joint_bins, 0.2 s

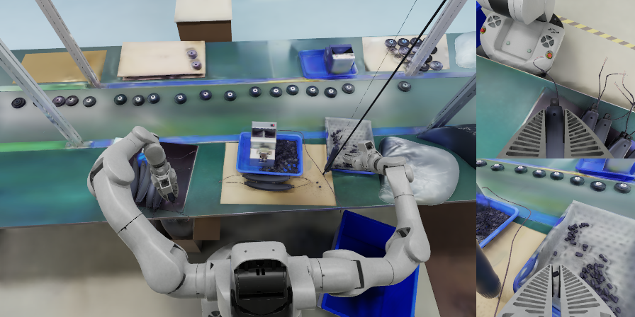R joints -42 -67 -4 -83 39 -45 37, 596 -493 82, 61 23 -76, 34 -94 0, 10. L joints -71 38 165 -77 -3 -54 -38, 416 352 95, -21 -2 -98, -34 94 6, 30. Camera -95 39 1341, 49 0 -87, -4 -100 -2

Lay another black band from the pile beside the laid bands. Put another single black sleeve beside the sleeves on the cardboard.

106 123 144 119 135 129 125 1 128 143 111 112 119 149 104 41
